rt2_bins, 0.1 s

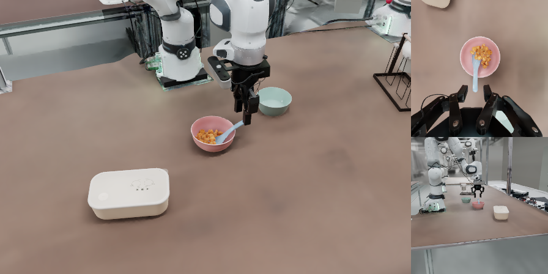R 420 55 100, 1 0 -100, -100 3 -1, 42. Camera 1192 -369 791, -69 28 -66, 37 93 0

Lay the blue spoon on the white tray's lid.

0 128 128 126 128 128 128 87
